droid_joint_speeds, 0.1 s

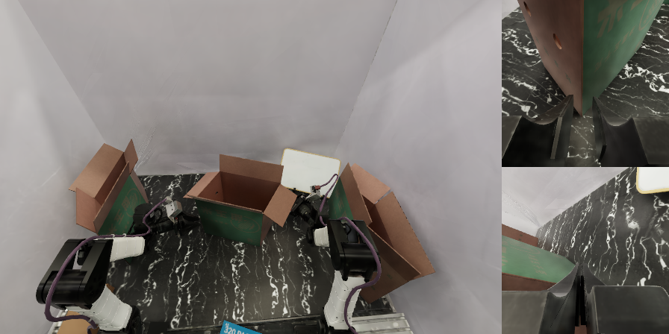R joints -1 113 44 62 -32 47, 471 -201 110, 85 51 -11, 26 -59 -76, 0. L joints 1 95 34 42 64 15, 354 163 116, 43 -89 -15, -90 -44 3, 22. Camera -78 -56 867, 71 0 -71, 2 -100 1

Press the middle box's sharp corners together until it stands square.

[0.07, -0.01, -0.02, 0.01, 0.07, 0.01, 1.00, -0.13, 0.04, 0.03, 0.09, -0.18, -0.08, 0.75]
